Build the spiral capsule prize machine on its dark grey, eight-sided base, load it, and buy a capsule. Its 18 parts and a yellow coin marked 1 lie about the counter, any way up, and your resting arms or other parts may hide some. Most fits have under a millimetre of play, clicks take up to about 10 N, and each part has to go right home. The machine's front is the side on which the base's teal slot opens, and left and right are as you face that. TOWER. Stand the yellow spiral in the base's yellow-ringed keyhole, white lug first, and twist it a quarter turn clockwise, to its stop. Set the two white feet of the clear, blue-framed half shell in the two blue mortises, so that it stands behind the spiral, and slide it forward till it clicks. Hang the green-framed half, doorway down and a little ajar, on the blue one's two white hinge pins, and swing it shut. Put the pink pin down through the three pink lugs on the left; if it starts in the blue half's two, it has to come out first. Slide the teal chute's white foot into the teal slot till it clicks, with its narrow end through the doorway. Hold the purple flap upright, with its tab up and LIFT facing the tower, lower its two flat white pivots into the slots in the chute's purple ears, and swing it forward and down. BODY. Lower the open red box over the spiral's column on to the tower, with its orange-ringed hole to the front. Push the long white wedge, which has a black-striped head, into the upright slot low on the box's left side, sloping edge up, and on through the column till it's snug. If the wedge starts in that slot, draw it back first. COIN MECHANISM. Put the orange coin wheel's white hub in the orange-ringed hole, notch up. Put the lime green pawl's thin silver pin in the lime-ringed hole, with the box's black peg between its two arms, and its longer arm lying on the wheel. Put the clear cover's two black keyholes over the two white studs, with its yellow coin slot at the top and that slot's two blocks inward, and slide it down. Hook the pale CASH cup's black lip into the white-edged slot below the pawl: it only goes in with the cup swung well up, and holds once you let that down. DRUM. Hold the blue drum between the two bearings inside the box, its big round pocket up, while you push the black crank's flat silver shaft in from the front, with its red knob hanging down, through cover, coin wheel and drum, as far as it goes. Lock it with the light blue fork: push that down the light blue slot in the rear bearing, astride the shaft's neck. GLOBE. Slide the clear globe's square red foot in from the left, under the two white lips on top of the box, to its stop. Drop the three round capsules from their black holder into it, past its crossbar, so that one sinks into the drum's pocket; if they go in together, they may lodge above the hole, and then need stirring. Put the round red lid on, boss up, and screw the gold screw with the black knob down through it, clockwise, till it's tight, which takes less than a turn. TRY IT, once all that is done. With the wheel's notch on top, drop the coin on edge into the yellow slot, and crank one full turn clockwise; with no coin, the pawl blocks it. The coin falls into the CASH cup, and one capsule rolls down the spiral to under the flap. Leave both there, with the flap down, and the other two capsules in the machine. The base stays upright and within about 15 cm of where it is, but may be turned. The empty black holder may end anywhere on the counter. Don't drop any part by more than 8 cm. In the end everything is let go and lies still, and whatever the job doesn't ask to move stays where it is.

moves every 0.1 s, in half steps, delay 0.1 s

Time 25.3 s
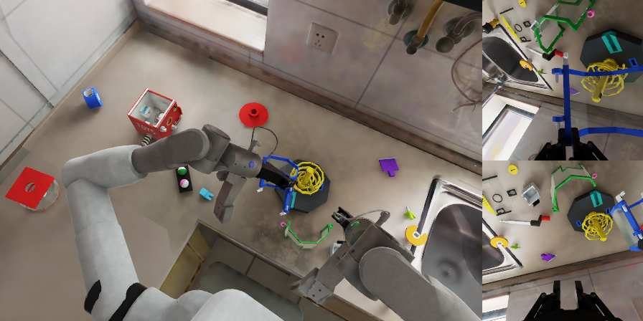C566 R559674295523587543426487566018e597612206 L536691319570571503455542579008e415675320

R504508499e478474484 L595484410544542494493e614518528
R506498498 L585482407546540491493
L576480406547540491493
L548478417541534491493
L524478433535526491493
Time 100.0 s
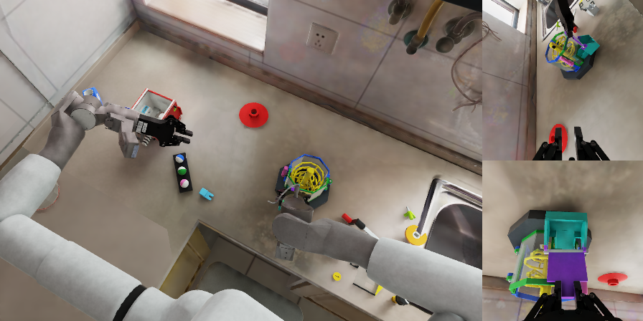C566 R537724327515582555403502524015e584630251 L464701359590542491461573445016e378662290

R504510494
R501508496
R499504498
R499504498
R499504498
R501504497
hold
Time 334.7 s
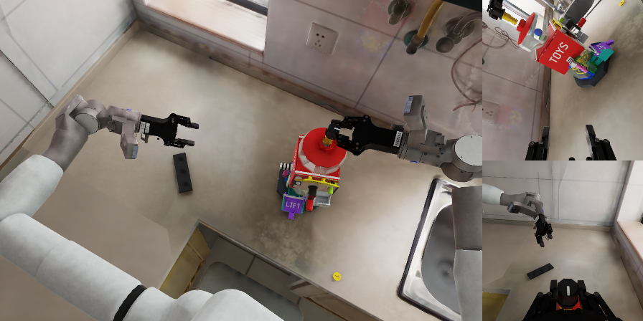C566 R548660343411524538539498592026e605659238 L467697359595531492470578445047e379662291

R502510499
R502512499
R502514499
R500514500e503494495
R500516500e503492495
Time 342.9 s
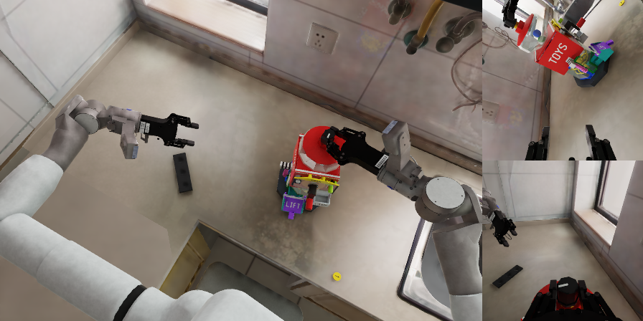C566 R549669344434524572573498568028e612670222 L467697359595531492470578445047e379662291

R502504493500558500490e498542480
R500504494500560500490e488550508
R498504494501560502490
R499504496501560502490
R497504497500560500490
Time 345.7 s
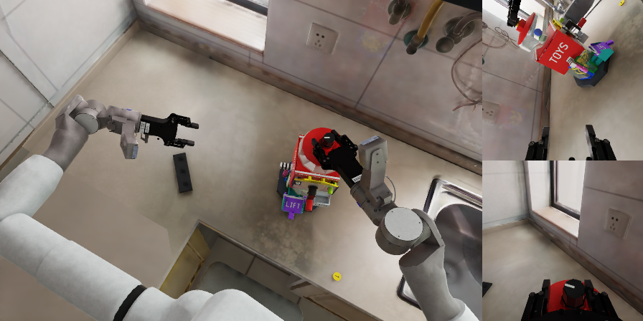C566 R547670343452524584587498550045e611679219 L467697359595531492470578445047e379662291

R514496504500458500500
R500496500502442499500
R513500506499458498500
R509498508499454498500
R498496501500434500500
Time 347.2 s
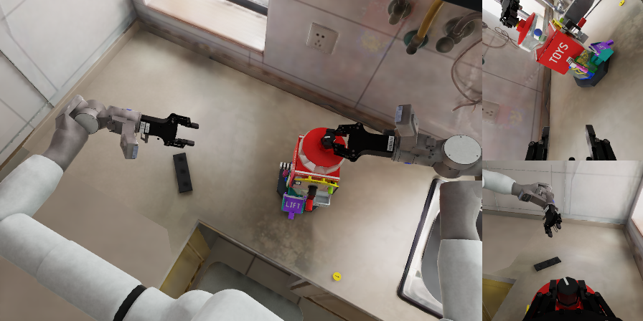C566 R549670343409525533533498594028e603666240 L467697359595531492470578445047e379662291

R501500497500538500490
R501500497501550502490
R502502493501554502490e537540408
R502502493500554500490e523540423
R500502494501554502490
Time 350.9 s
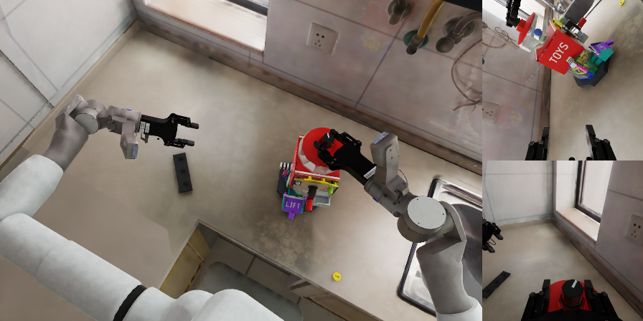C566 R548670343442524578580498560044e611678219 L467697359595531492470578445047e379662291

R496500499500440500500
R511502507498460501500
R509500508499456498500
R498500501499450498500
R504502511497460499500e450472592
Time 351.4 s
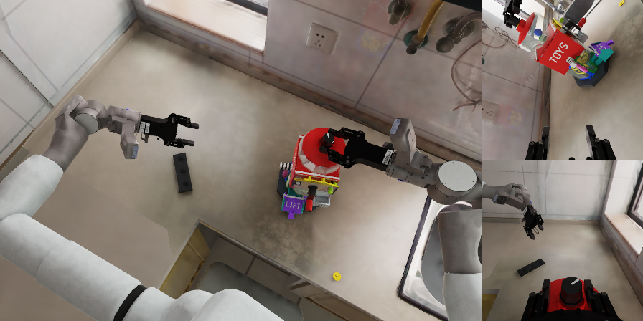C566 R549671341412524541542498591044e607672233 L467697359595531492470578445047e379662291

R501498508500480500469
R501498508500496500469
R500498500500500500479
R500500500500500500487
R500500500500500500487
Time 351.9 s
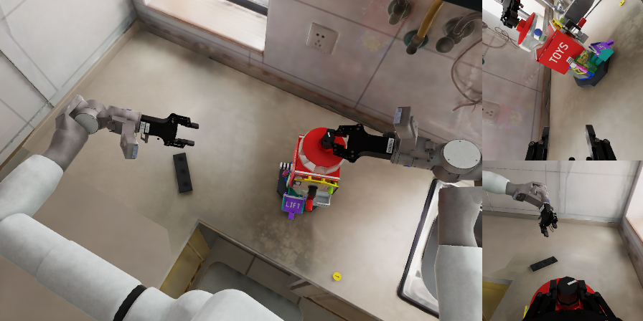C566 R549671342409525533534498594028e602670240 L467697359595531492470578445047e379662291

R500500500500500500487
R500500500500510500490
R501500502500522500490
R501502497501538502490
R501502497503552501490
R502504493502554499490
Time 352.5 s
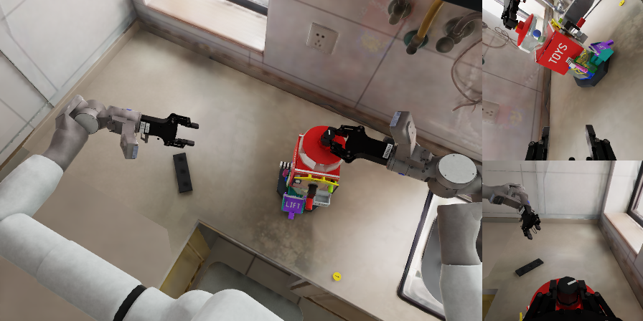C566 R549670344418524552554498584028e607673232 L467697359595531492470578445047e379662291

R502502493500554500490
R500502494500554500490
R500502494502554499490
R498502494502552499490
R498500494500552500490
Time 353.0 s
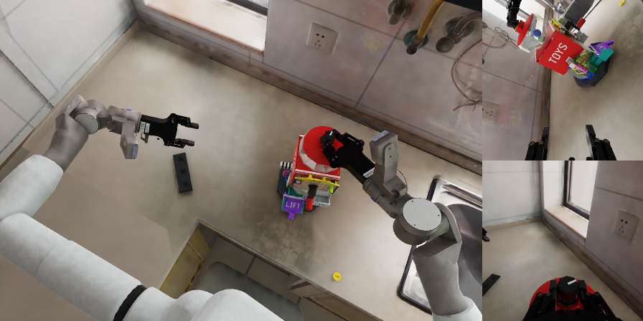C566 R550671344459524588590498543028e608683220 L467697359595531492470578445047e379662291

R499500496501554502490e462564540
R497500497503554501490e446572560
R496502499501554502490
R496502499501552502490
R496500499501540502490
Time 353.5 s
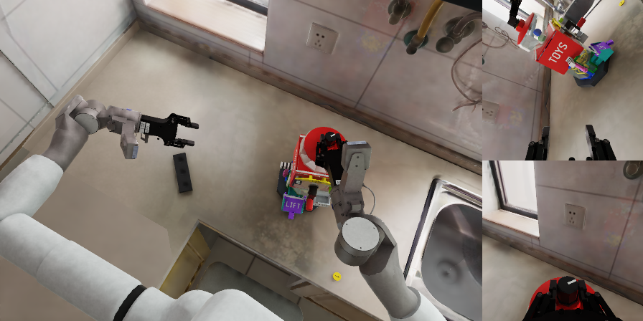C566 R551671344502524597600498498028e599695230 L467697359595531492470578445047e379662291

R496502499501530502490e433536553
R496500501500516500490e457524529
R496500501
hold
hold
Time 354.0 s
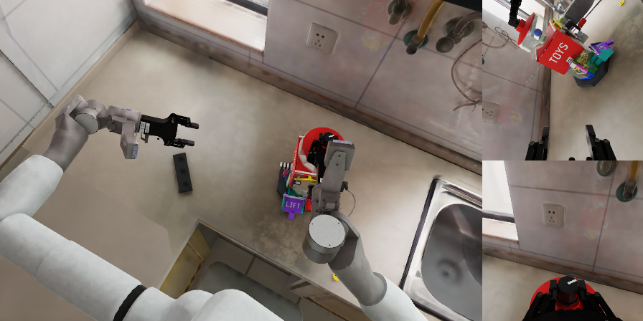C566 R551671344519524595598499481028e588701240 L467697359595531492470578445047e379662291

hold
hold
R503500501500500500519
R501500502500500500519
R498500501500500500515
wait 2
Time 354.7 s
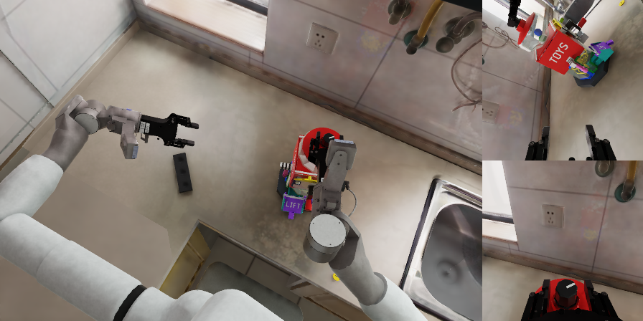C566 R551671344520523595598499480045e589700239 L467697359595531492470578445047e379662291

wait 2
R498502501500486500500
R498500501500472500500
R510498497501456497500
R510496497501444497500
R518498496499440498500
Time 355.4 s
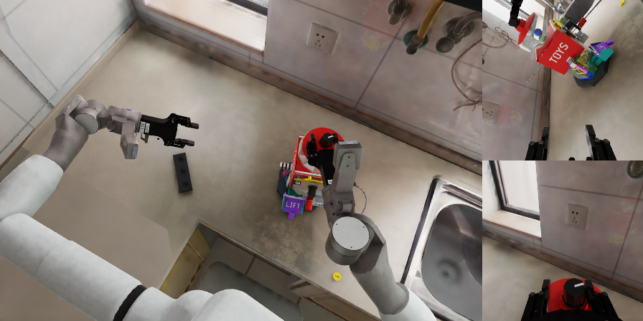C566 R547671344493523597600499508045e598696231 L467697359595531492470578445047e379662291

R518498498499438498500
R519498500499440498500
R521500499499460498500
R521500499499458498500
R508500499499456498500e500484519
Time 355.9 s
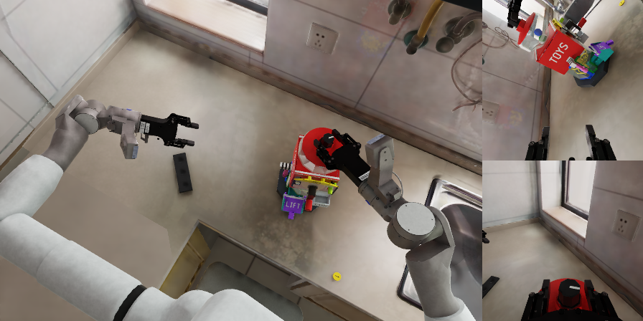C566 R548671343448523582584498554045e609685219 L467697359595531492470578445047e379662291

R517502507499468498500e494490527
R504494505501484502468
R506496504500498500468
R500500500500500500478
R500500500500500500487
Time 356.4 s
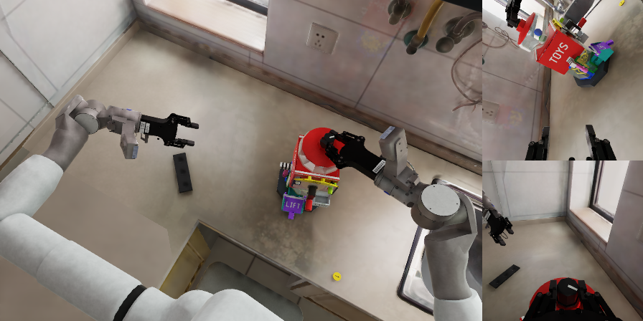C566 R549671343433524571572498569028e608683222 L467697359595531492470578445047e379662291

R500500500500500500487
R500500500500500500487
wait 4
R501502502500512500490
R501502502500524500490
R501502497500542500490
R501502497500556500490
R498502494502550499490
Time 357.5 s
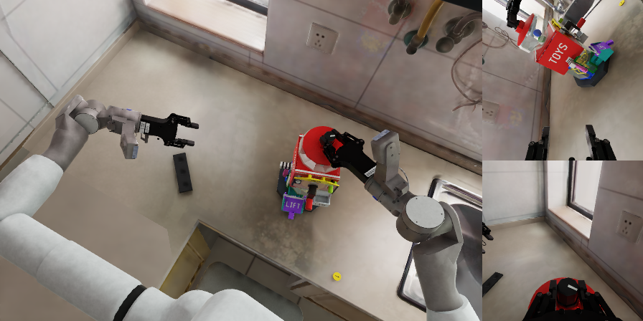C566 R550671344452524585587498549028e607687220 L467697359595531492470578445047e379662291

R496502495501540502490e463558521
R499502498501530502490e464548524
R497502499501520502490
R499502498501512502490
R500502500500508500490
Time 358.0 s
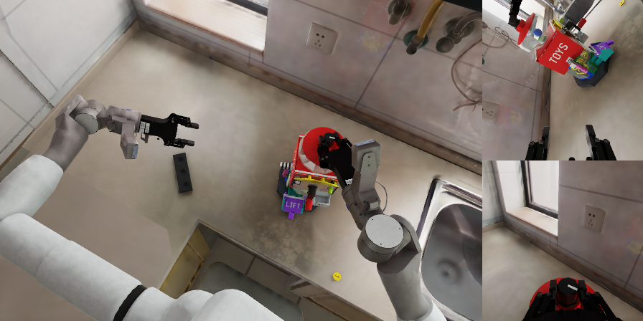C566 R550671344480523595598498521028e601697224 L467697359595531492470578445047e379662291

R500502500500506500490
R500502500500506500490
R500502500498508501490
R500502500498508501490
R500502500501506502490
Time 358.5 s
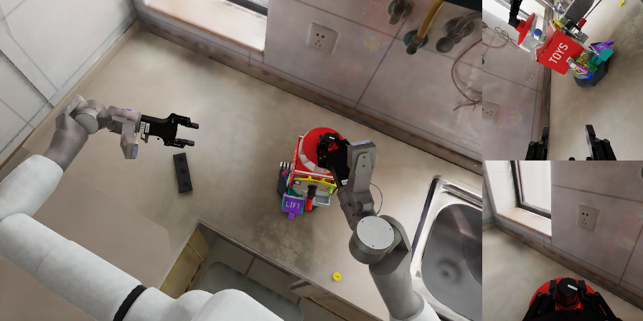C566 R550671344487524596599498514028e598699227 L467697359595531492470578445047e379662291

R500502500501506502490e501498502
R500502500500506500490e501496504
R500502500499506498490
R500502500500506500490
R500502500500506500490
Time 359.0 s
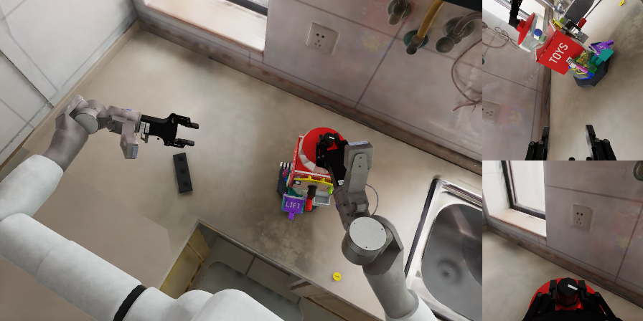C566 R550671344491523597600498510028e597700228 L467697359595531492470578445047e379662291

R502502499500508500490
R502502499500508500490
R502502499498506501490
R502502499498506501490e499494509
R502502499500508500490e501494508
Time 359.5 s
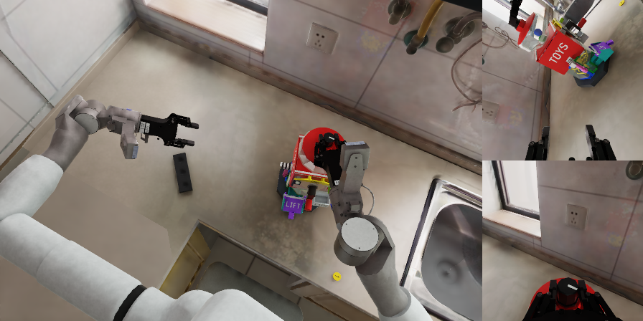C566 R550671344497524597600499504028e595701230 L467697359595531492470578445047e379662291

R500500500500500500490
R500500500500500500490
hold
hold
hold
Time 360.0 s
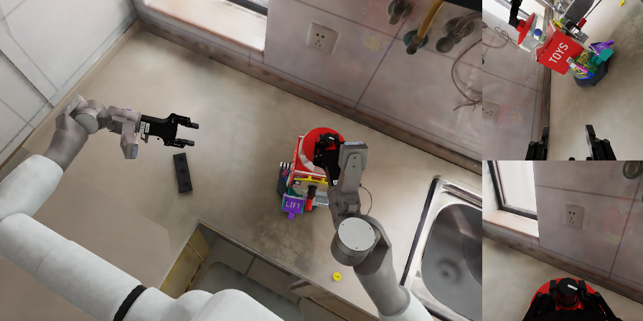C566 R550671344498524597600499502028e595700231 L467697359595531492470578445047e379662291

hold
R500500500500500500514
R500500500500500500512
R500500500500500500509
hold
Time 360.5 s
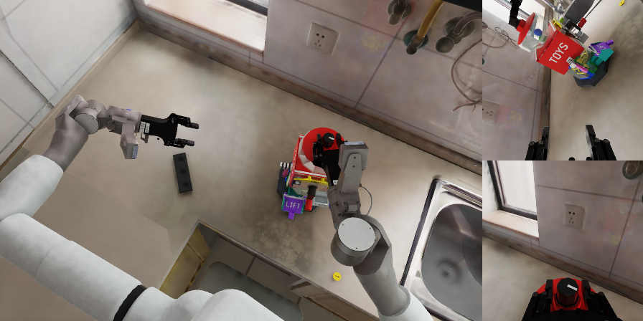C566 R550671344499523597600499502038e595700231 L467697359595531492470578445047e379662291

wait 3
R500498494
R501498489
R502494474
R502490461
R494480449501498496500
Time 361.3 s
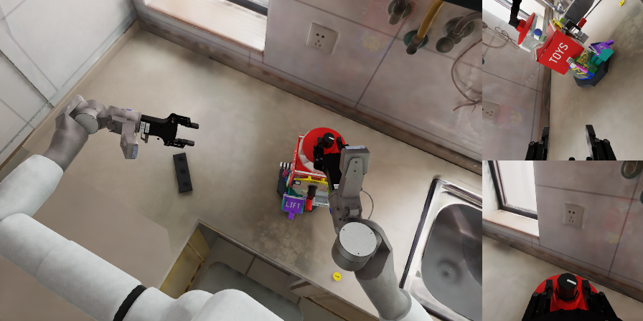C566 R551670340499524597600499502038e597699229 L467697359595531492470578445047e379662291

R486472444500494494500
R465478446495478478494e539454485
R450486451490466463494e554424486
R467516456484464457500
R478542459480464458500
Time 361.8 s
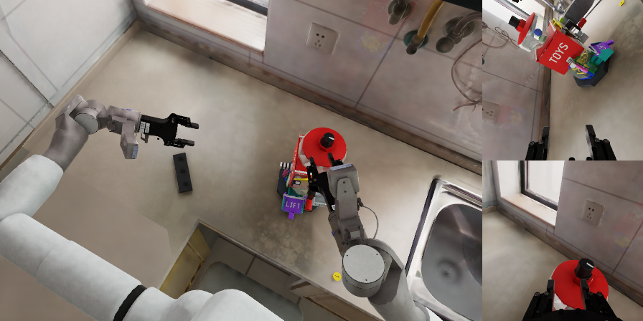C566 R541669326483534593595479525033e604690223 L467697359595531492470578445047e379662291

R506574454473470463500
R523588448468474466500e546418434
R543588440465478469500e543412425
R559580435465482471500
R564574433465488478500
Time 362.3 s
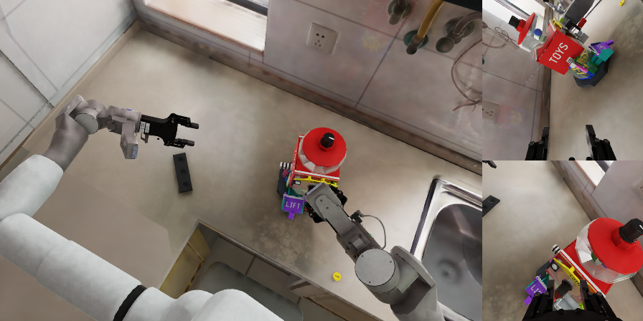C566 R546690312475564573576466556033e613674209 L467697359595531492470578445047e379662291

R564574431467492481500
R562572431468496485500
R559574428469496489500e503462440
R554576428470498493500e500470441
R554576428470500493500
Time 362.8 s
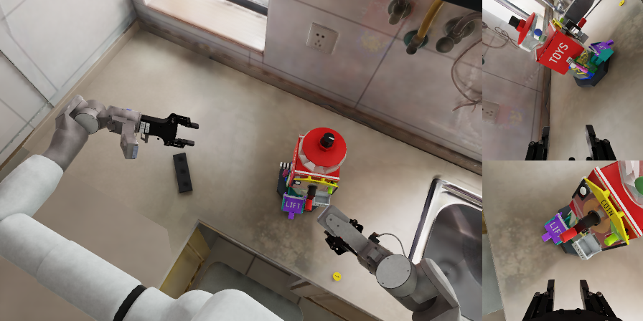C566 R560710293480585549569476569033e615665195 L467697359595531492470578445047e379662291

R545580426471500495500
R541584427472500497500
R534588430472502499500
R529592434473504500500
R517588444477504501500
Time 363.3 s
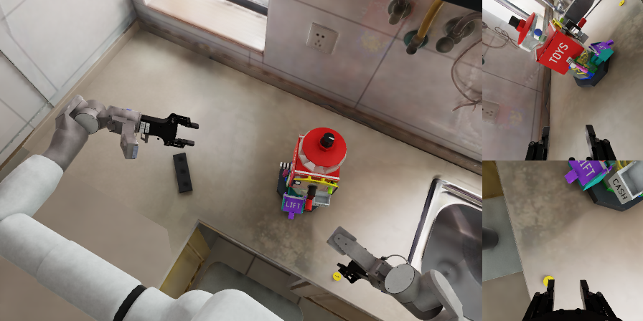C566 R569729278482594530568490573033e615664186 L467697359595531492470578445047e379662291

R511580456480502502500
R504556473486502502500
R501536485492502502500
R498516494
R499508498
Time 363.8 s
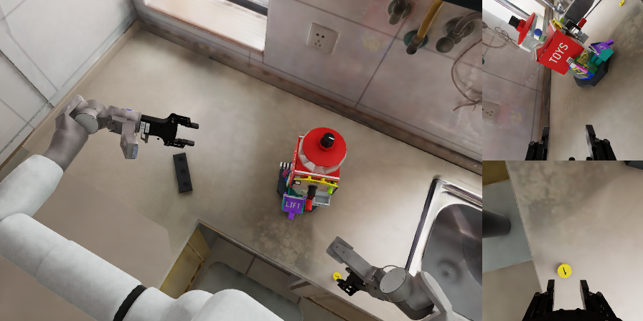C566 R571743270482596519569499572033e614666186 L467697359595531492470578445047e379662291

hold
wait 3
R497518503
R492536507
R489544504
R488540502
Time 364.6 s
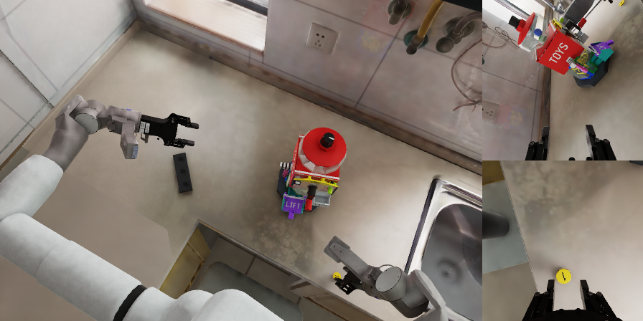C566 R570748272482596519569499572033e615667188 L467697359595531492470578445047e379662291

R490536501
R492532502
R496520501
R497508499
hold
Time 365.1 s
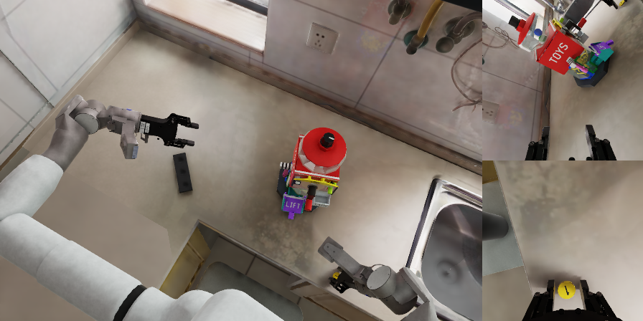C566 R568754272482596519569499572033e615670191 L467697359595531492470578445047e379662291

hold
R499500498498500501468
R499500498498500501468
R500500500500500500479
R500500500500500500479
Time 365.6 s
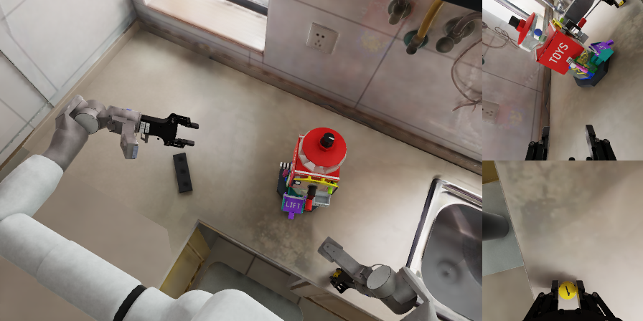C566 R568754272481597518569500572023e615669191 L467697359595531492470578445047e379662291

R500500500500500500479
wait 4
R500494500
R500486500
R501470502
R501456504
R502460506
R502470506
R501484504
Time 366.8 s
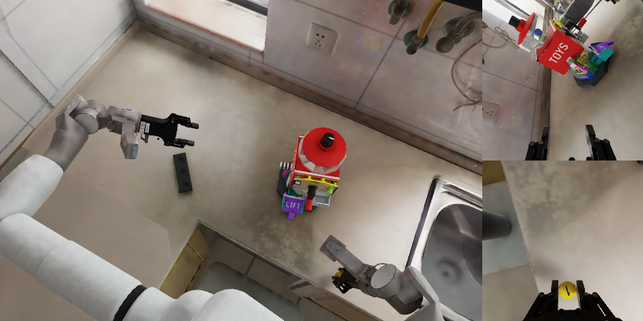C566 R568748272481597518569500572023e615668190 L467697359595531492470578445047e379662291

R501492504
R501496502
hold
hold
hold
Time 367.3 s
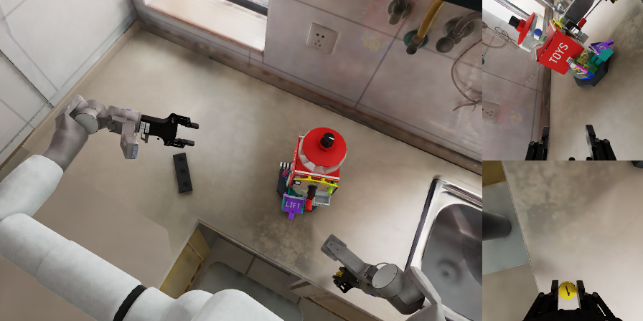C566 R568747272481597518569500572023e615667189 L467697359595531492470578445047e379662291

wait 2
R494496506507496502490
R487492513512494504490
R471472533525488511490
R455454548537482517490
R443436559546484525490
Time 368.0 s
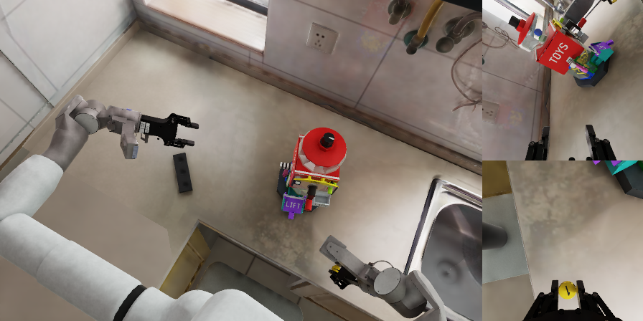C566 R562740279472590533563491578023e614667185 L467697359595531492470578445047e379662291

R439428558548490531490
R445426556547496533490
R449426550545500534490
R458428545543506536490
R463430542542510539490
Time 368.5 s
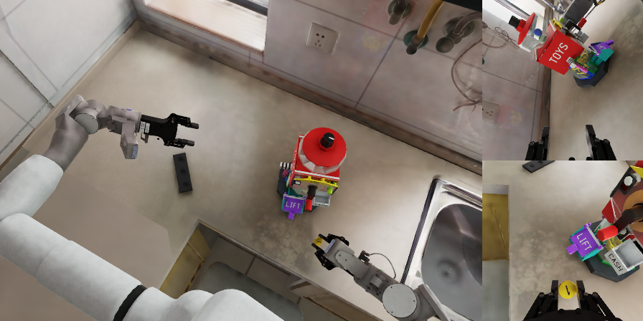C566 R548719295448555565565476572023e613667179 L467697359595531492470578445047e379662291

R476434537538514540490
R483438533536518541490
R498440532535524541490
R501444529531524543490
R511446532528528541490
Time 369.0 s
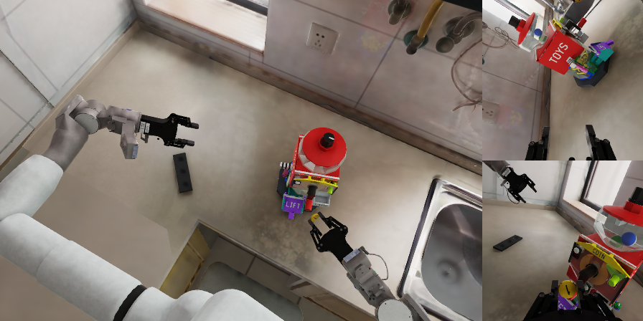C566 R545701304449511585582479552023e612670179 L467697359595531492470578445047e379662291

R518448534528532539490e498554532
R514460548525534538490e495576556
R512472561523536537490
R493490557513544521490
R481500546502554508490
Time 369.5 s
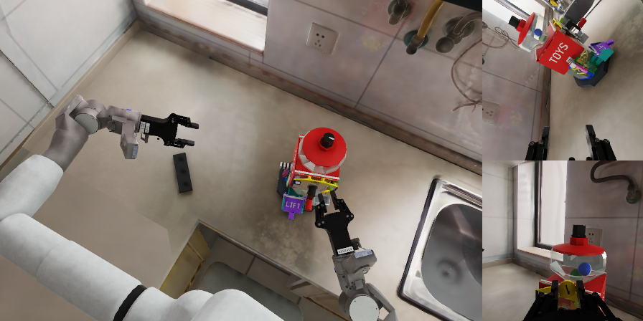C566 R551689316482478596598497518023e611685192 L467697359595531492470578445047e379662291

R471500533499546504490
R471498526501538504490e433594579
R483502520501526504490e442574547
R487508513499516504490
R497506505499508503490
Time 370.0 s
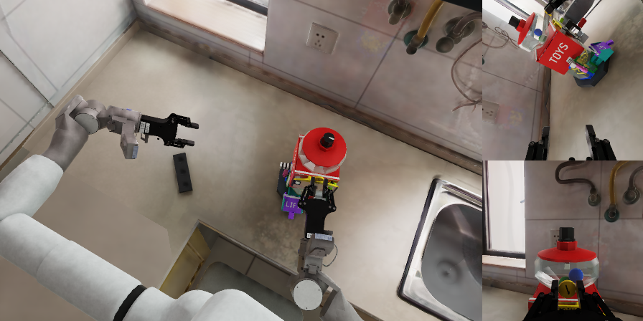C566 R547688324516477596599500483023e600705211 L467697359595531492470578445047e379662291

R496504501
hold
hold
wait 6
R502506508
R505510515
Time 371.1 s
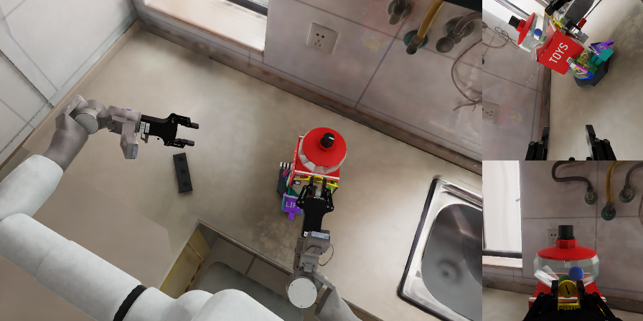C566 R547689324519477595598501481023e597707213 L467697359595531492470578445047e379662291

R504514513
R503512510e486520488
R501512504e484524482
R503518501
R500512500
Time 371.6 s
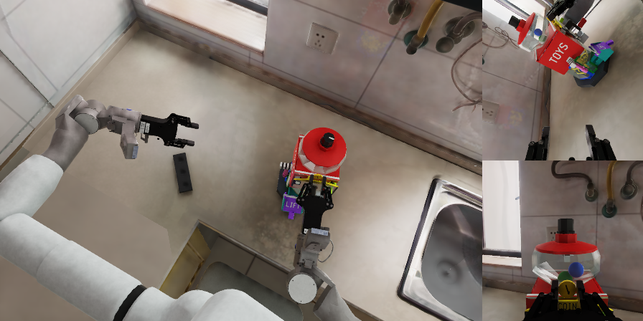C566 R547692327519477595598501481023e595710212 L467697359595531492470578445047e379662291

hold
hold
hold
R500500500501500497514
R500500500501500497508
R500502500500500500506
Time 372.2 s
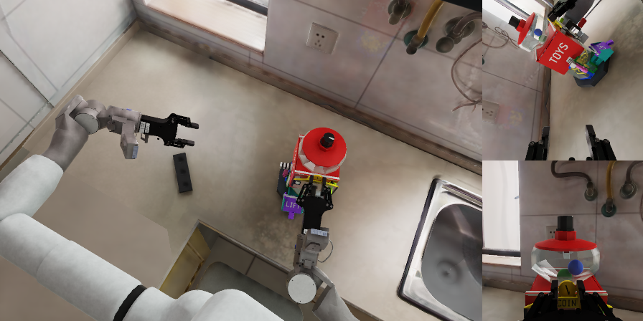C566 R548693327519476595598500480027e595710211 L467697359595531492470578445047e379662291

hold
hold
hold
R499496496500492500500
R499492492500486500500
R506486475500472500500
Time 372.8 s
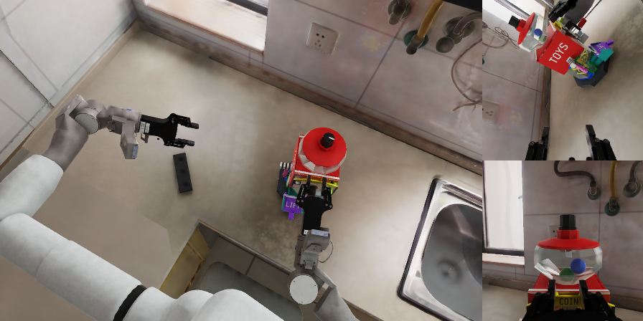C566 R547693326515477596599500485031e597708208 L467697359595531492470578445047e379662291

R508482461500458500500
R519478448501456496500
R521474441503456491500e544406397
R522472440508476468500e526424413
R527476443517498448500
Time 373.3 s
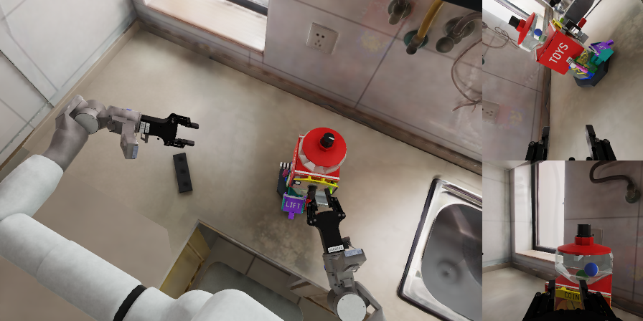C566 R547689315478476595598495521031e608691190 L467697359595531492470578445047e379662291

R512496458519502441500
R511514475519504441500
R512536486519504441500
R513546487519504441500
R513562489517506442500
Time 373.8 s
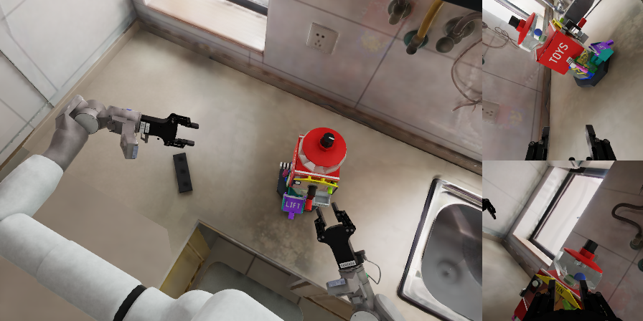C566 R550692306464474590578439514031e610683181 L467697359595531492470578445047e379662291

R511570490517506444500
R509584495517504444500
R506592498517502444500
R499586511515504451500e488542514
R492574521512504458500e485548520
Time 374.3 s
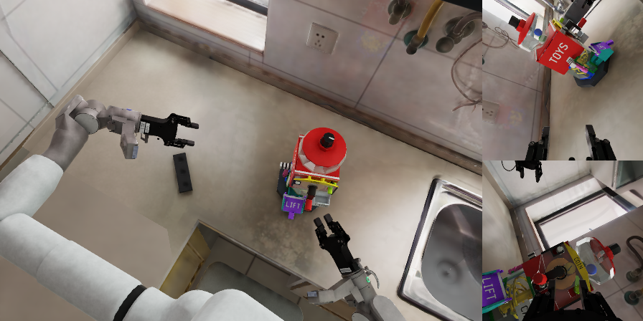C566 R550709304455480587541409500031e609685182 L467697359595531492470578445047e379662291

R489542525509502476500
R491518524504502488500
R495502516503502495500
R501496508
R504496505
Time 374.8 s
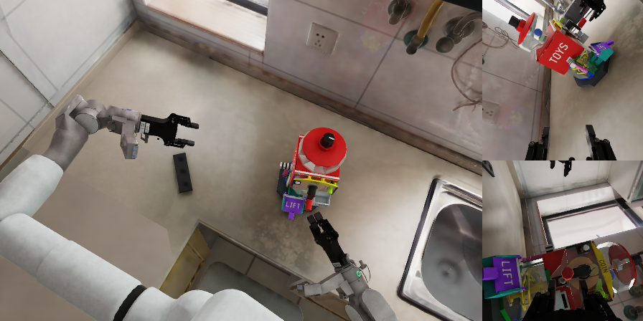C566 R548718308454483587526404495031e607692186 L467697359595531492470578445047e379662291

R503496503
R503494503
R503494503
R503496501
hold
hold
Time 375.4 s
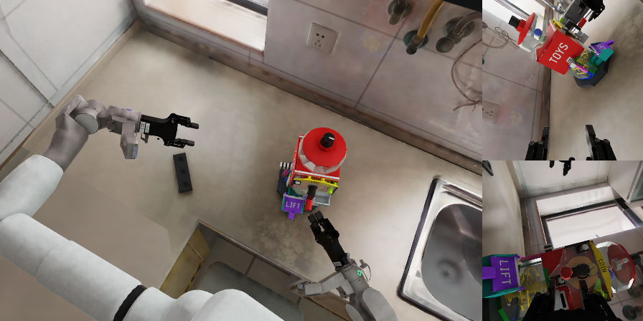C566 R548718309454483587526404495031e607693187 L467697359595531492470578445047e379662291

R489496516
R479492532501498497500
R476488537
R482490535
R490494520
R496498508
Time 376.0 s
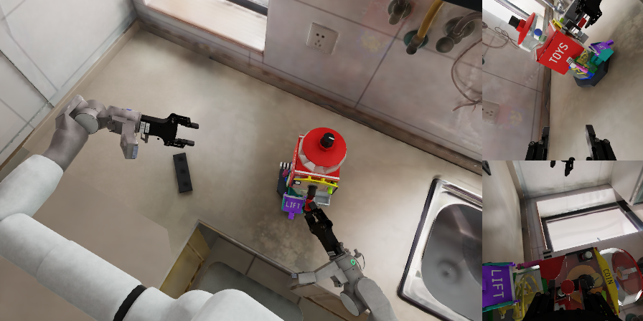C566 R544716316453483586525403494031e606696191 L467697359595531492470578445047e379662291

R501500502500502500470
R500500500500502500470
R497500499501500502482
R497500499501498502484
R497500499501498502484
